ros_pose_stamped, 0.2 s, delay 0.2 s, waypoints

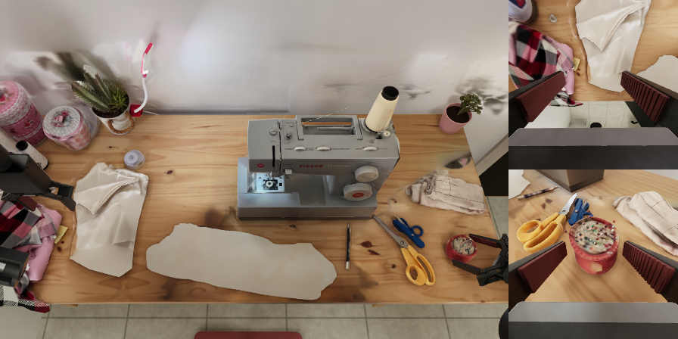R 316 -594 34, 51 57 -65, 75 -66 0, 86. L 369 463 191, -2 0 -100, 1 -100 0, 86. Camera 24 -28 1050, 47 0 -88, 1 -100 0
right_pose: {position: {x: 0.3161, y: -0.5943, z: 0.0338}, orientation: {x: -0.828, y: -0.371, z: -0.384, w: 0.173}}
right_gripper: {position: 0.0856}
left_pose: {position: {x: 0.3690, y: 0.4631, z: 0.1911}, orientation: {x: -1.000, y: -0.003, z: 0.009, w: 0.000}}
left_gripper: {position: 0.0856}

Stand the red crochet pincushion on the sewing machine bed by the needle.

right_pose: {position: {x: 0.3241, y: -0.5853, z: 0.0310}, orientation: {x: -0.828, y: -0.368, z: -0.386, w: 0.171}}
right_gripper: {position: 0.0830}
left_pose: {position: {x: 0.3690, y: 0.4631, z: 0.1909}, orientation: {x: -1.000, y: -0.003, z: 0.010, w: 0.000}}
